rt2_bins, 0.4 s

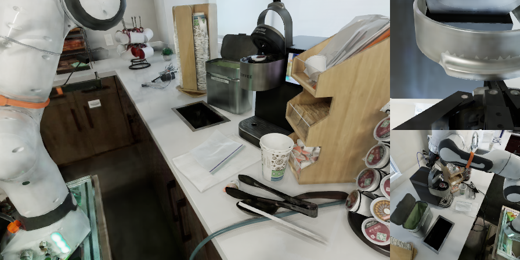R 789 81 452, 45 7 -89, -12 99 2, 0. Camera 194 -549 479, 34 80 -49, 90 -43 -8

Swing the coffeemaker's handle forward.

0 90 123 114 126 147 129 254
